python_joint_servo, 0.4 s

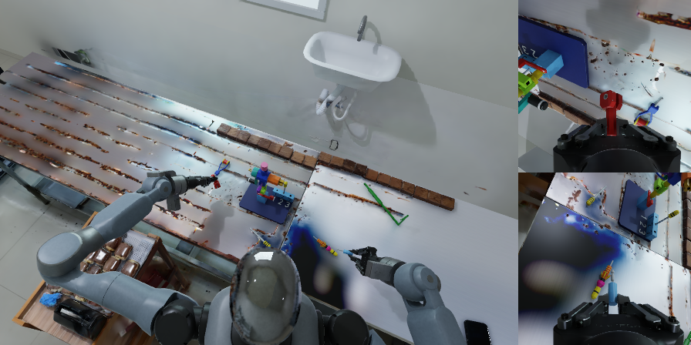R joints -149 38 135 143 31 -15 -61, 279 -294 178, 52 31 -79, 85 -14 50, 12. L joints 122 20 -79 -100 56 -25 -1, 587 228 118, 59 -54 -61, 29 84 -46, 14. Camera -125 12 1229, 56 2 -83, 7 -100 2
right.servo_j([-2.598, 0.663, 2.354, 2.497, 0.538, -0.259, -1.060])
right.gripper.move(0.012)
left.servo_j([2.124, 0.346, -1.372, -1.753, 0.979, -0.437, -0.024])
left.gripper.move(0.014)

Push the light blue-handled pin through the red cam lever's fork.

right.servo_j([-2.624, 0.350, 2.514, 2.519, 0.464, -0.435, -1.097])
right.gripper.move(0.000)
left.servo_j([2.117, 0.385, -1.391, -1.725, 0.799, -0.484, 0.050])
left.gripper.move(0.000)
